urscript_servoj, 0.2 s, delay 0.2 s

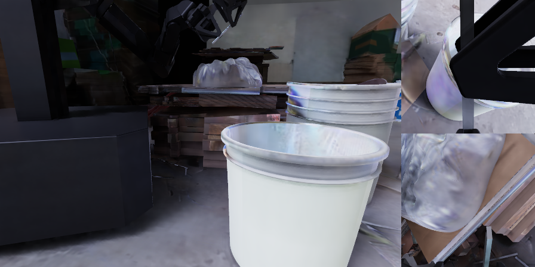R joints -62 45 53 -117 -108 -45 50, 444 -98 532, 36 67 -65, 33 -74 -59, 29. L joints 50 -17 -58 117 69 42 -53, 412 -80 496, 40 -76 -52, -63 -63 44, 4. Camera 191 -735 352, 24 94 -24, 97 -25 0
servoj([-1.0852, 0.7776, 0.9310, -2.0469, -1.8771, -0.7853, 0.8813]) # right
rq_move(180) # right
servoj([0.8657, -0.2955, -1.0089, 2.0449, 1.2046, 0.7397, -0.9238]) # left
rq_move(244) # left

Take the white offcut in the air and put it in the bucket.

servoj([-1.0872, 0.7783, 0.9374, -2.0350, -1.8755, -0.7942, 0.8854]) # right
rq_move(231) # right
rq_move(255) # left
